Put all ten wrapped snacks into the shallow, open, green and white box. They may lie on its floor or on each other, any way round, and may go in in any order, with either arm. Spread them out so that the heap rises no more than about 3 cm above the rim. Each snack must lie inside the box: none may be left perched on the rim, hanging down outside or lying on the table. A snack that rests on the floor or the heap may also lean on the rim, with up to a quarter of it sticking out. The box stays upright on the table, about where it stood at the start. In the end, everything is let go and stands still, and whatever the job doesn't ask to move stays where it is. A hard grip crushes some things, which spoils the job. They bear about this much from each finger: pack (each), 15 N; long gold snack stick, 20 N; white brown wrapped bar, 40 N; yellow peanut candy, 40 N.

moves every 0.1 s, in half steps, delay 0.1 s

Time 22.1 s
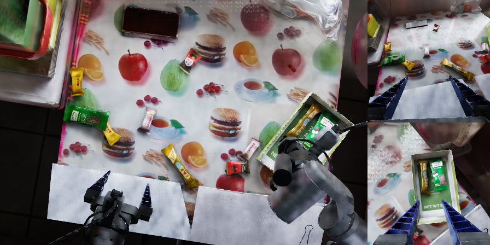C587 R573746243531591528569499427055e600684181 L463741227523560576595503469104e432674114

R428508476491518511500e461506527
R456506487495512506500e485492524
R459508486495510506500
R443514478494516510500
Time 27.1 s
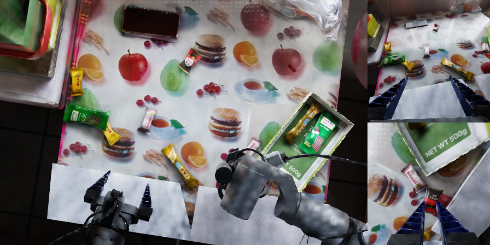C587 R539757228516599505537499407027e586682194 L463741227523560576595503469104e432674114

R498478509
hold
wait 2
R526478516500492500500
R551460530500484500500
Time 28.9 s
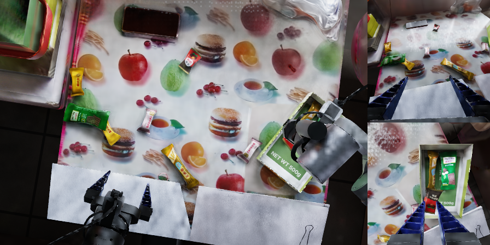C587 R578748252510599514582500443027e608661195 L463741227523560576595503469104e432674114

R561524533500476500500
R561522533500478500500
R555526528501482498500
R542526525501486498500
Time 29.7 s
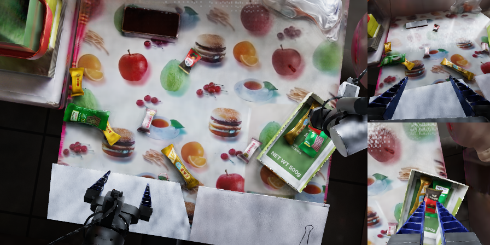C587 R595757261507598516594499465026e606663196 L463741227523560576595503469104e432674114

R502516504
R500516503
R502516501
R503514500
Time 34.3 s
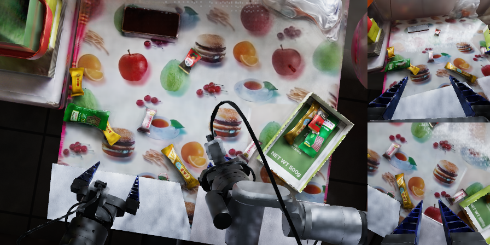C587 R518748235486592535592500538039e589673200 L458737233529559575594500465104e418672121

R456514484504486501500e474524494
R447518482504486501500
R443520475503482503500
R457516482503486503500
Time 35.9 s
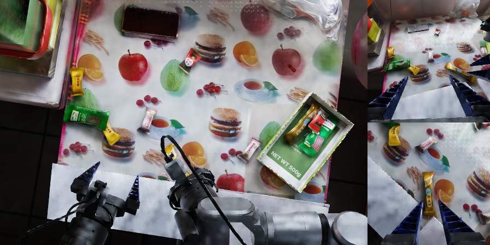C587 R499757228475590536582500557039e577680198 L458737233529559575594500465104e418672121

R497502497
hold
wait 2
R496524505
R492546509
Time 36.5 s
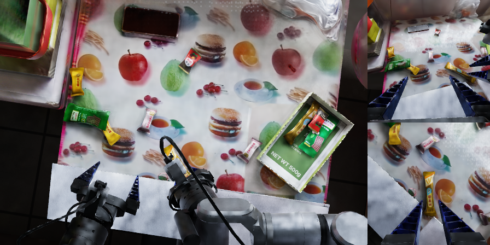C587 R498759228475590537582500557039e576681198 L458737233529559575594500465104e418672121

R499552507
R500544506
R500530503500500497495
R500518500498500499495
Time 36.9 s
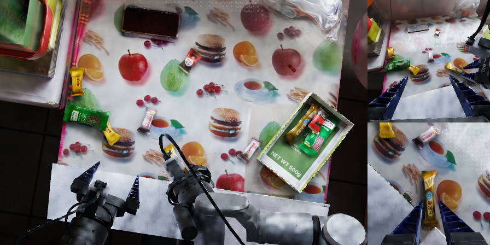C587 R498768230476590536582499557037e574683196 L458737233529559575594500465104e418672121

R500506500500498500492
R503502500500500500492
R503502500500500500492
R500500500500500500492
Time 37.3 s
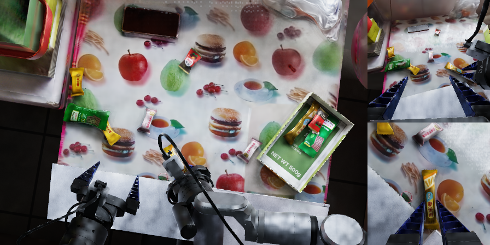C587 R497768229475590536582500557026e574684196 L458737233529559575594500465104e418672121

R500500500500500500492
R502500501500500500492
R502500501500500500492
R500500500500500500492
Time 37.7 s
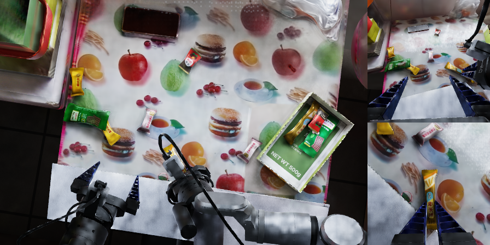C587 R497768229475590536582500557018e574684196 L458737233529559575594500465104e418672121

R500500500500500500492
R500500500500500500495
R500500500500500500495
R500482500500500500506
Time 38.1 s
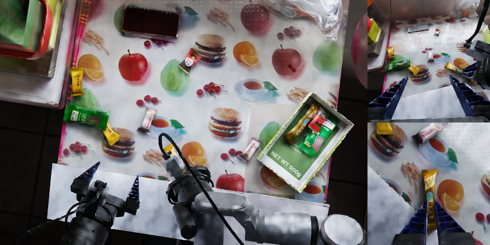C587 R497768229475590536582500557018e574683196 L458737233529559575594500465104e418672121

R500464500
R497432503
R497408503
R493436505
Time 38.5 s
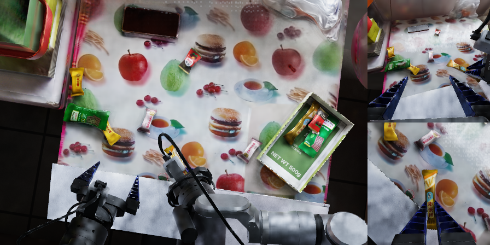C587 R498757229476590535582499557018e576681198 L458737233529559575594500465104e418672121

R495478503
hold
hold
R529480506500508500500
R556460511500516500500
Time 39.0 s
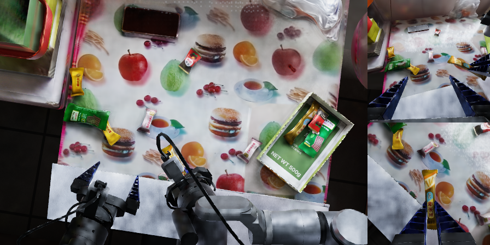C587 R500753229476590536583500555018e579678200 L458737233529559575594500465104e418672121

R577444518500522500500
R582436517500524500500
R584436521502524501500
R578438519502524501500e555482484
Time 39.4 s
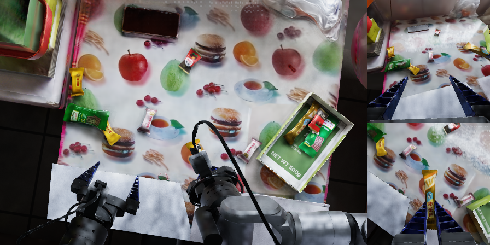C587 R517741233483590540592499540018e590674199 L458737233529559575594500465104e418672121

R572462516502526501500e546492479
R568486513500528503500
R555496509500522500500
R555502512500522500500
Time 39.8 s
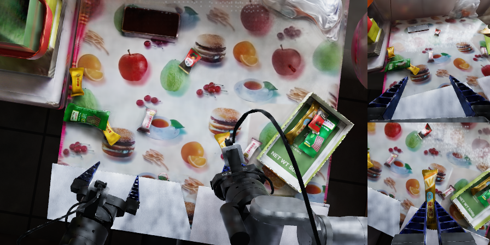C587 R531736236491590542597499523019e599672195 L458737233529559575594500465104e418672121

R562508513500526500500
R562512513500526500500
R561514512500524500500
R565518513500528500500
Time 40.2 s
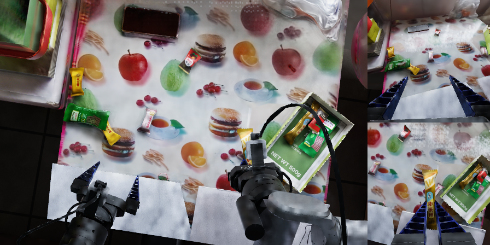C587 R543738238498590543600500505019e605671191 L458737233529559575594500465104e418672121

R561516512500526500500
R559518513500524500500
R565520516500528500500
R561518512500526500500
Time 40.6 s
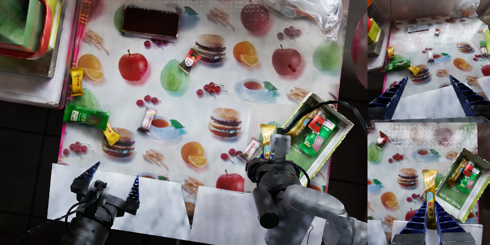C587 R556742241507590543599499486019e609671186 L458737233529559575594500465104e418672121

R561518512500526500500
R567520514500528500500
R562518513500526500500
R561518512500526500500
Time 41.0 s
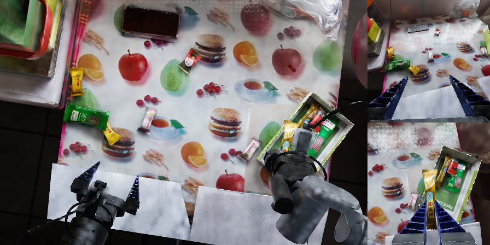C587 R569746243514590541595499468019e612671182 L458737233529559575594500465104e418672121

R565520513500528500500
R563518512501524498500e507510480
R561518512500524500500e504512480
R563522512500528500500
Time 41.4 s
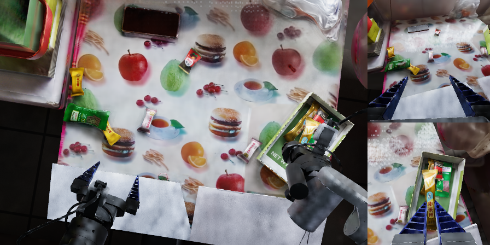C587 R582749246522590538588499452019e614672179 L458737233529559575594500465104e418672121

R559520511500526500500
R549526507500522500500
R542528509500520500500
R535528506500516500500
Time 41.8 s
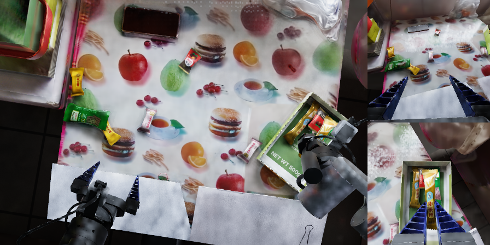C587 R592754248528590533578499438019e614673178 L458737233529559575594500465104e418672121

R526522506502512501500
R514512502500506500500
R506512502
R502516501
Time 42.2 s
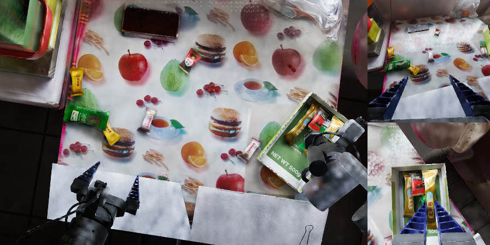C587 R596757248530590532575499434019e613674178 L458737233529559575594500465104e418672121

R502518501
R501518498
R500514500
R501514498
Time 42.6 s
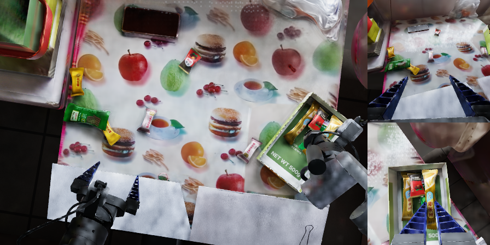C587 R596760249530590532575499434019e612675178 L458737233529559575594500465104e418672121

R500514500
R501512498
R500508500499500502514
R500506500499500502514
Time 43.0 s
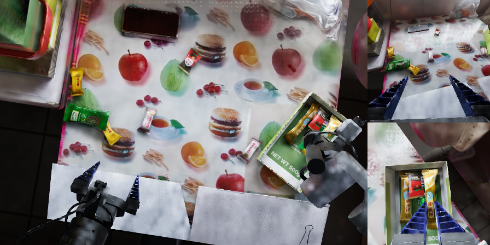C587 R597762249530590532575499434023e612676177 L458737233529559575594500465104e418672121

R497504500502500501509
hold
hold
hold
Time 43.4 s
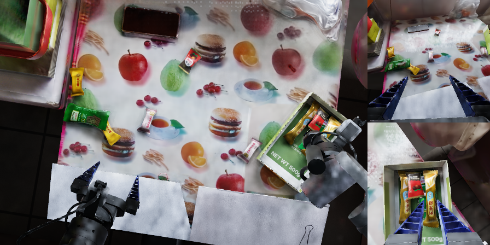C587 R597763249529590532575500434032e612676177 L458737233529559575594500465104e418672121

hold
R498478499
R498458499
R476442498499504502521
R450436497499508502521
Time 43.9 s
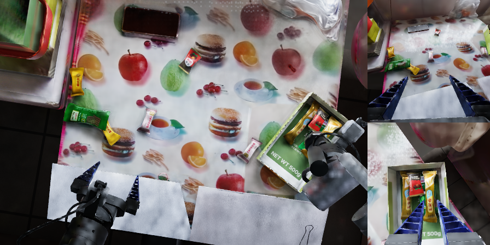C587 R596756247530590531573499432041e612675178 L458737233529559575594500465104e418672121

R433448499497508503511
R430462496497508503500
R454478498
R451490496499506504500
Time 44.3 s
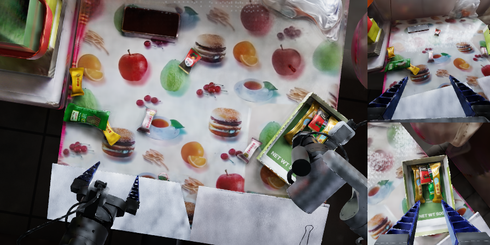C587 R583748246530591528570499429052e608675183 L458737233529559575594500465104e418672121

R441498489496512505500
R426500492496512505500
R432504490497512503500
R432508490497512503500
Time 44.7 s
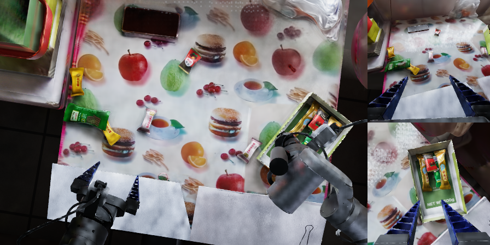C587 R570748244529593523563500422052e601678188 L458737233529559575594500465104e418672121

R431512489496512505500e456502534
R457506495499506502500e478488529
R460508498497506500500
R450514494497510503500
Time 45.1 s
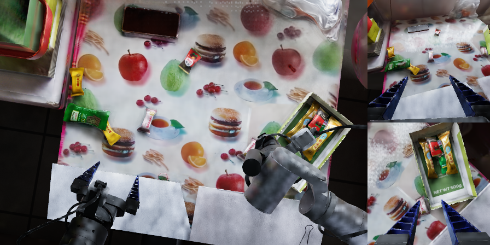C587 R559751242529594519557500418052e593679192 L458737233529559575594500465104e418672121

R445514491497508503500
R461512493497508500500
R476506498e488484521
R486510498500504500500e496480520
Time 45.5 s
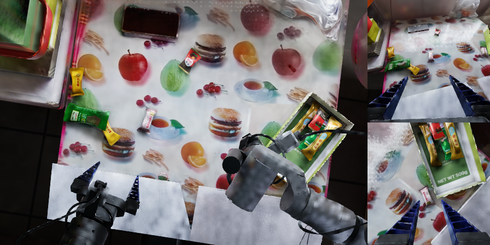C587 R549753240527595516552499415052e586681195 L458737233529559575594500465104e418672121

R490512502
R486514498499502502500
R484510500
R490508499e494488513
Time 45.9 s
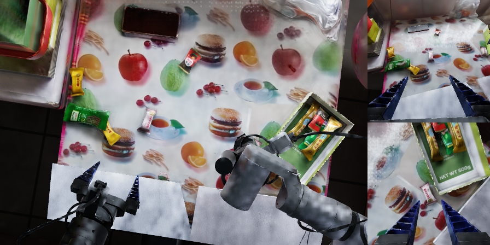C587 R547756240527595515551500414052e585679197 L458737233529559575594500465104e418672121

R490506499500502500500e497484516
R496504502
R494506500
R490508499499502502500
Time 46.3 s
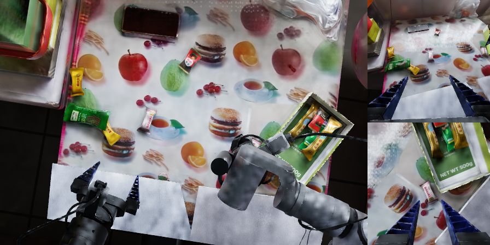C587 R545757240527595515550500413052e584678199 L458737233529559575594500465104e418672121

R494504500
Re501490508
Re501490508
R503498505
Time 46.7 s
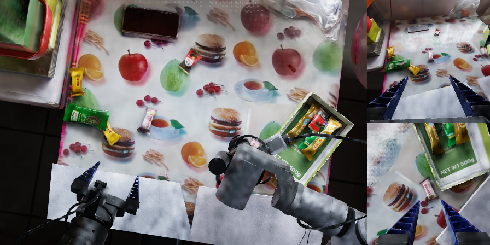C587 R544758240526595514549500413052e583677199 L458737233529559575594500465104e418672121

hold
hold
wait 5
R506524502
R510548506
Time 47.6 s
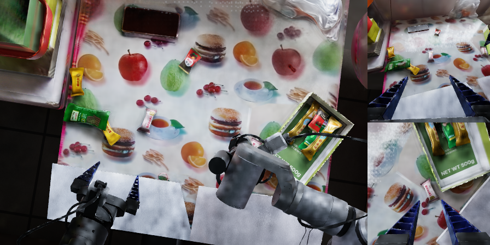C587 R544759241526595515549500413052e583677199 L458737233529559575594500465104e418672121

R513552500
R507544498
R503530497
R501520496
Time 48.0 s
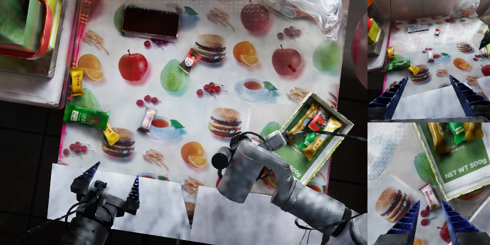C587 R546768241527595515549500413052e582679198 L458737233529559575594500465104e418672121

R500510497501500498460
R500504497501500498460
R498502496500500500471
R500502497498500499488
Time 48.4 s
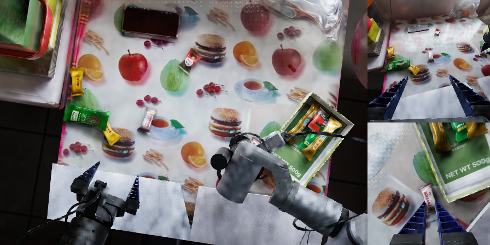C587 R546769242527595515549500413020e581680198 L458737233529559575594500465104e418672121

R500502497498500499490
R500500497500500500490
R500500497499500502490
R501484498
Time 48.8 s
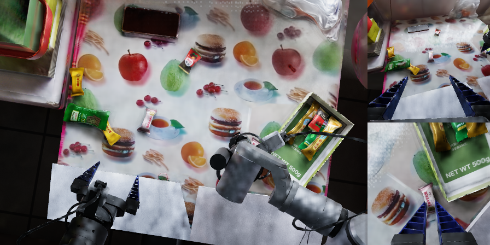C587 R546769241527595515549500413020e582679198 L458737233529559575594500465104e418672121

R500466500
R499432504
R496408505
R496438507
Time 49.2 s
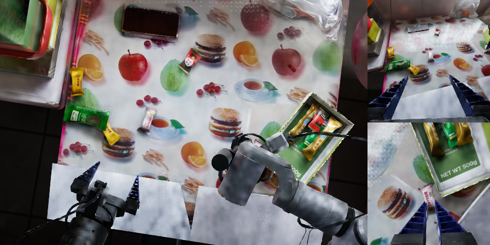C587 R547757240528595513549498413020e584677199 L458737233529559575594500465104e418672121

R495478506
hold
hold
R522480514500498500490
R545464525500494500490
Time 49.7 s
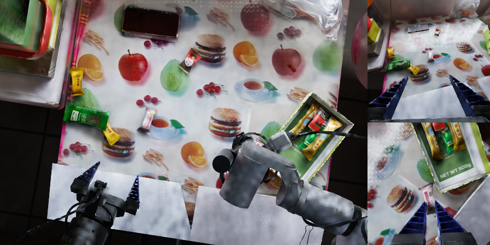C587 R547754241527595514550499413020e587674200 L458737233529559575594500465104e418672121

R557458535503494500490
R553464534502492501490
R556480536502490501490e540462502
R560492537503490500490e537466500
